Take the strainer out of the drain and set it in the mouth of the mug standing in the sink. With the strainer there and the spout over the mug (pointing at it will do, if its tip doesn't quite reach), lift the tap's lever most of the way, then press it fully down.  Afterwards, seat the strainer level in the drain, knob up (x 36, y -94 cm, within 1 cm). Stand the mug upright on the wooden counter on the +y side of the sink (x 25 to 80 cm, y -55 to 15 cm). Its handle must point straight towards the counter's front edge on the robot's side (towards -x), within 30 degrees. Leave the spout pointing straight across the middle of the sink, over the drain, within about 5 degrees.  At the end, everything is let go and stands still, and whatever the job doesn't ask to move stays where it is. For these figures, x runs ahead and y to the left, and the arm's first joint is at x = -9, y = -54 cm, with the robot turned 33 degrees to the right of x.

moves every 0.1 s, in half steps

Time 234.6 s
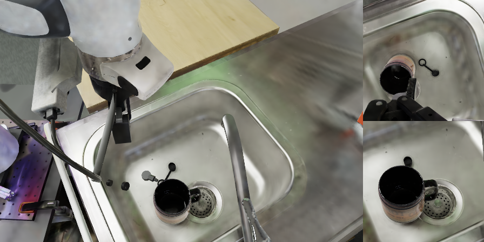C557 R471615323492600502484497599087e362515335

R513500498500510500500
R527498496498522499500
R566496490497556497500
R604492486497586497500
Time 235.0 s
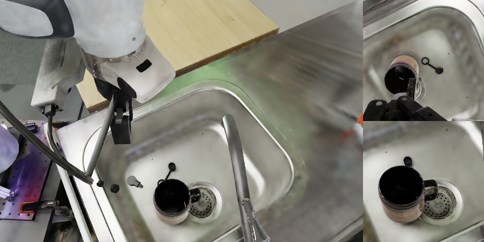C557 R473615323493600502493498600087e363515335

R626492484497600497500
R634494485498604499500
R632496486497604500500
R630496489498606499500
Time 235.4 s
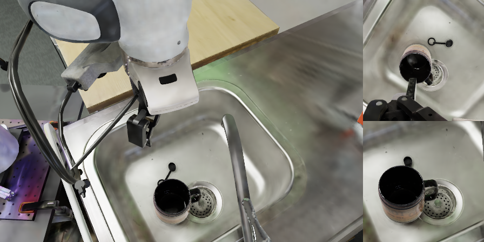C557 R490614320496600502548500588087e377516334

R628494491498606499500
R627492490497604497500
R625492488498602499500
R625492488498602499500
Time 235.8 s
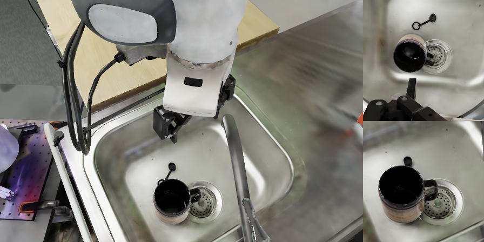C557 R506613318499600500586500552087e391519333

R614496489498592499500
R603498490500582500500
R578522495502560501500
R557544498502544504500
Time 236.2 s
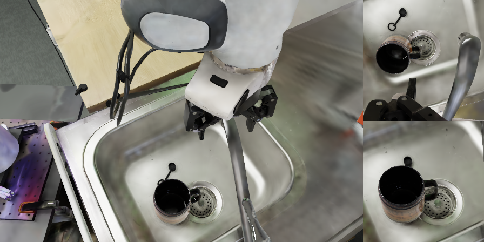C557 R520615316501600499599499516087e402523332

R538568501502526504500
R531582503502516501500
R574568508502518491500
R615550513503522484500
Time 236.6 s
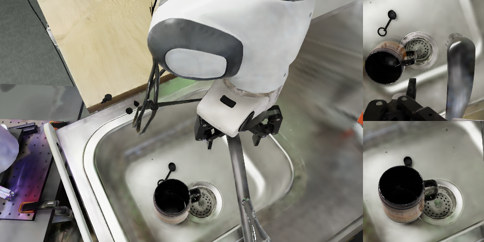C557 R526626316502600499600498507087e410528332

R645524508501526480500
R664508498503528479500
R648500487503526481500
R636498476501524483500
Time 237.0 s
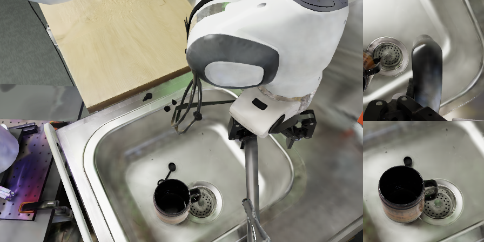C557 R543628316510599499599490496087e420536332

R607498476500518484500
R586496479500514487500
R560494485501510490500
R543494489501506493500
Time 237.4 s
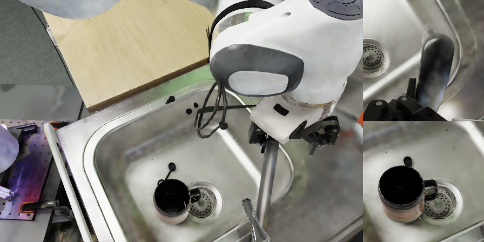C557 R552629314514599498599486491087e425541331

R532494490501504496500
R525494492
R522494493
R519494493
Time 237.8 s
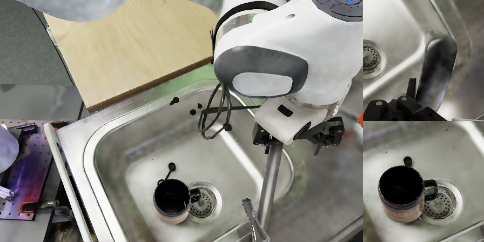C557 R554629314515599498598485490087e427543331

R515494495
R511494496
R505496497
R498496499
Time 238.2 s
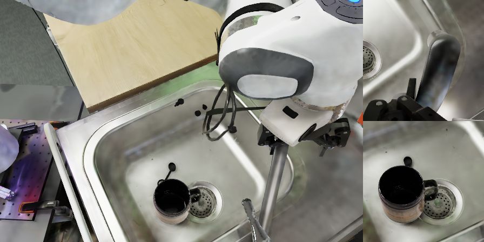C557 R556629313516599498598483489087e428544331

R496496499
R494496500
R494498500
R495500503
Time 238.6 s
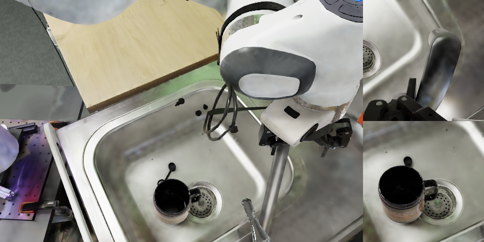C557 R557628313516599498598483489087e428544331

R495500503
R493502505
R495502503
R495502503
R495502503
R495502503
R495502503
R495500503
R496500505
R496500502
R496500502
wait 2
R490478502
R483456504
R447414507502506501500
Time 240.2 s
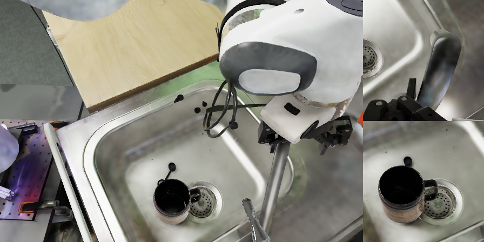C557 R556625313516599498598484489087e426542331

R413378507502512504500
R362406501505526512460
R325446490506536518460
R306490485507542522460
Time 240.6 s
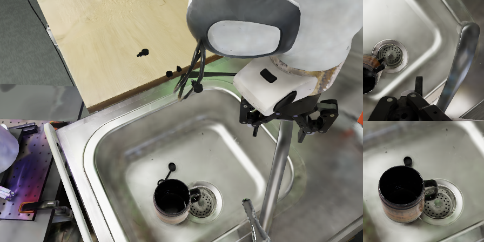C557 R539611313510600500597491476069e415532332

R300514482507544522466
R303518485507544522476
R306514487506546521486
R310522488507544519500
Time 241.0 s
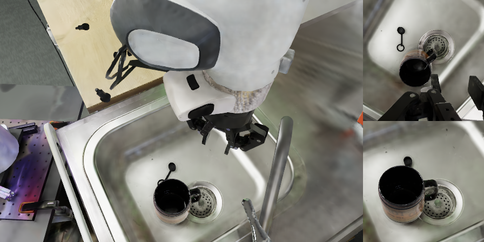C557 R512614310497600504589505455040e399522332

R315532490506544518500
R340572490504536514500
R367608492504530511500
R420644492499520504500
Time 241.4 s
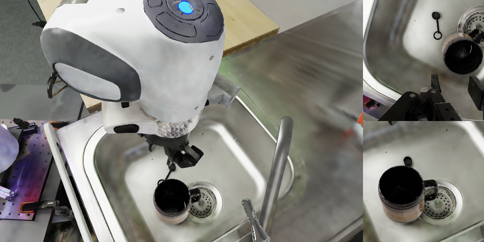C557 R488625309487599509579516440040e387518331

R464668493498512499500
R495652493498506496500
R514628493497504495500
R523590491498502493500
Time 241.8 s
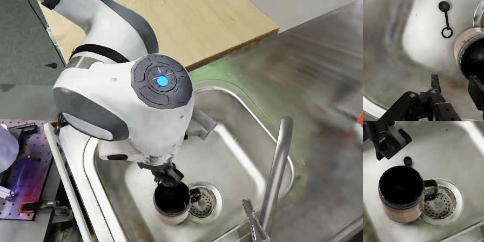C557 R482646310486599509576517437040e391519331

R526560491498500493500
R528532492499498492500
R526514494499498492500
R525506495501496493500
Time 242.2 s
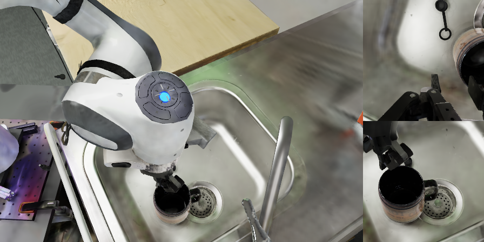C557 R482652309486599509575516436040e395520331

R524504494501496493500
R524504494500496494500
R524504494500496494500
R521504494500496494500
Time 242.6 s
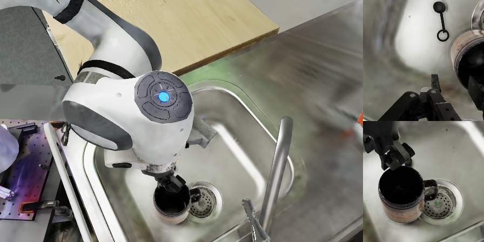C557 R484652309488599509576515436040e395520331

R517504496
R511502496
R508500496
R505500497
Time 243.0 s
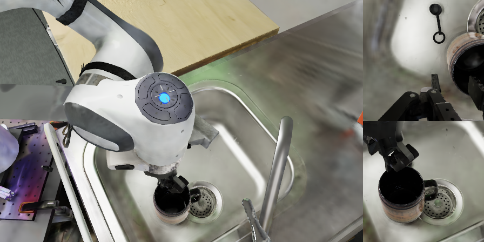C557 R485652309489599509577514437040e396521331

hold
hold
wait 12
R497516500
R497534500
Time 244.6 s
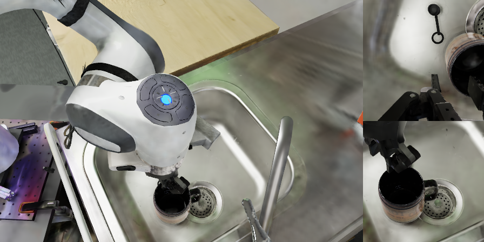C557 R485653308489599509577514437040e397521330

R497556500
R501572498
R505582497
R507582495
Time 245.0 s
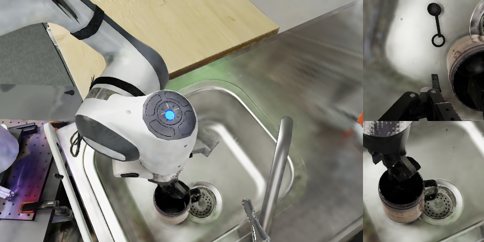C557 R485661309488599510576515437040e402524330

R507574495
R507564495
R505540497498500496460
R505520497498500496460
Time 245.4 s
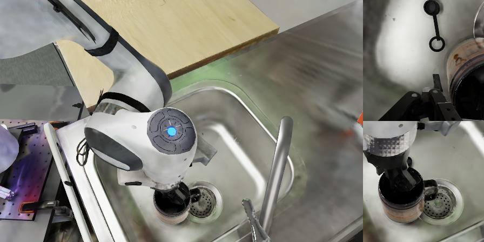C557 R485670308488599509576515437031e408527330

R504504498498500496463
R501496498498500496473
R500494500500500497483
R497492500500500497490
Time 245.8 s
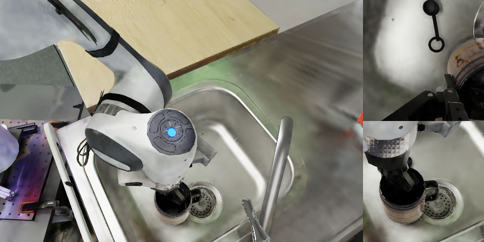C557 R485671308488599509576515437010e408527330

R497478500500500497490
R497464500500500497490
R505444507500490497490
R511426512498480499490
R532432530498454499490
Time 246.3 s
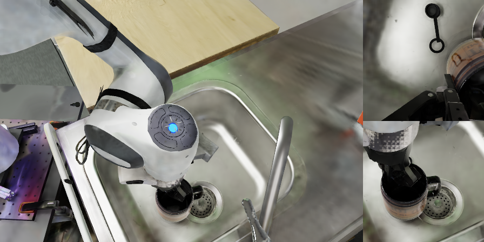C557 R487667310488599510579515441010e407526330

R552446541497434497490
R562464547496424499490
R563478546494424500490
R567488539494426500490
